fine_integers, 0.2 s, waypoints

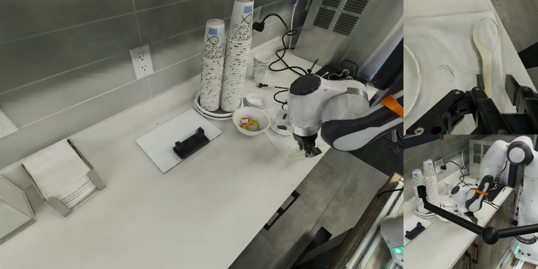R 370 7 28, -18 -38 -91, -93 37 3, 33. Camera 269 607 620, 50 -43 -75, -63 -78 3
36985,655,2821,15461,-22763,3102,3263

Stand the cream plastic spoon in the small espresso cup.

37356,-159,1821,15723,-22678,3447,3234
